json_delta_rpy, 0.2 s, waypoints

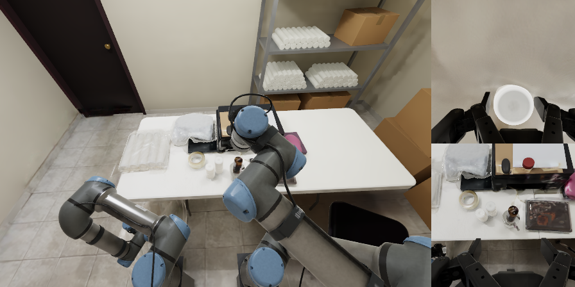R 372 -139 434, 47 -1 -88, -1 -100 1, 87. L 304 429 -399, 8 -18 -98, -91 -41 0, 66. Camera -82 -50 982, 66 0 -75, -4 -100 -3

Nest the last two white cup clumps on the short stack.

{"left": {"position": {"x": -0.1, "y": 0.0, "z": -3.2}, "rotation": {"roll": 0.5, "pitch": -0.2, "yaw": 0.0}, "grip": 0.61}}
